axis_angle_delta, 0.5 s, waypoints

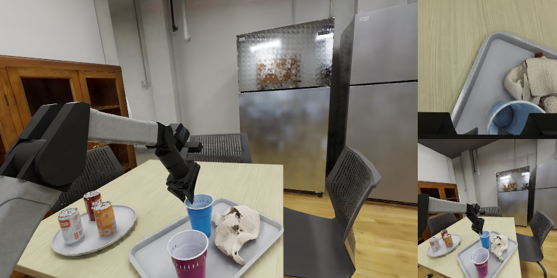R 523 -120 119, 48 -17 -86, -23 -97 7, 27. Camera -31 -349 452, 94 24 -23, 23 -97 -8

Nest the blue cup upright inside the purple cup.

position: 0.1 0.0 0.2; rotation: 0.15 -0.99 0.08 0.3; gripper: 0.2
